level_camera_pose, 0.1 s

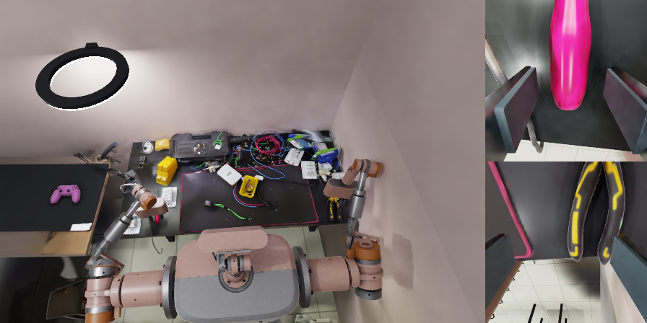R 424 1267 583, -11 99 -13, 99 10 -9, 65. L -440 1326 535, 0 100 0, 98 0 21, 44. Camera 1353, -1 84 55, 100 1 0
R606817396489599487599510491065 L390831384500600500598500521044

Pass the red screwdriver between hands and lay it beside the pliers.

R591811401469594489595531494055 L390834383500600500598500521030
